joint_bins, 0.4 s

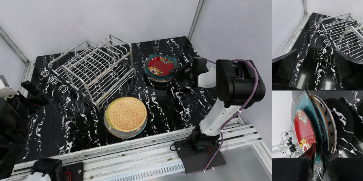R joints -14 97 35 29 -19 60, 410 -323 63, 85 11 -51, -44 -38 -81, 7. L joints -19 26 41 -25 -34 -12, 230 324 282, 95 26 -15, 28 -95 10, 87. Camera -120 2 716, 56 -11 -82, -20 -98 0

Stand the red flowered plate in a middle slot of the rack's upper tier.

139 111 169 43 155 110 0 128 128 128 128 128 128 255
